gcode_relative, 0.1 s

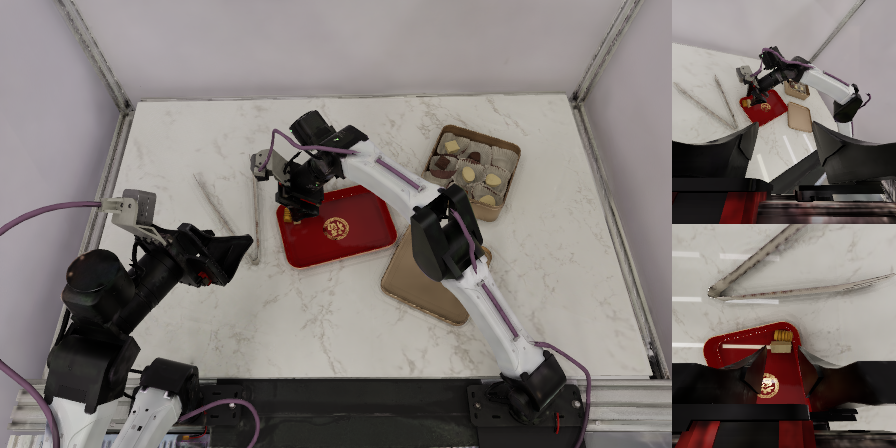R 401 123 48, -3 65 -76, 100 6 1, 49. L 183 194 312, 85 -51 -13, -38 -78 50, 87. Camera -169 7 955, 50 3 -86, 0 -100 -3

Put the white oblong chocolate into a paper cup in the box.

T1 G91 G1 X0.2 Y-0.5 Z-1.9
